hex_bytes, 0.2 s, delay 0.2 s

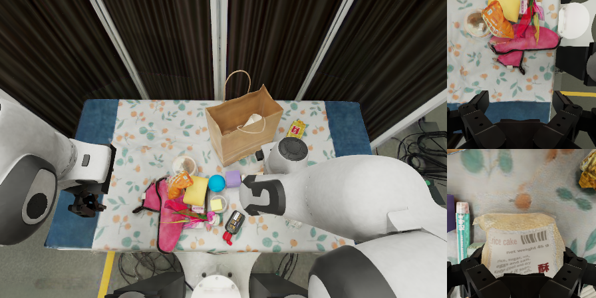R 155 846 218, -1 100 0, 97 1 24, 85. L -290 562 137, 2 100 -1, 0 -1 -100, 85. Camera 873, -1 92 39, 100 1 0

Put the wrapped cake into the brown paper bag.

80D8047FF803805820284800800800800800800002
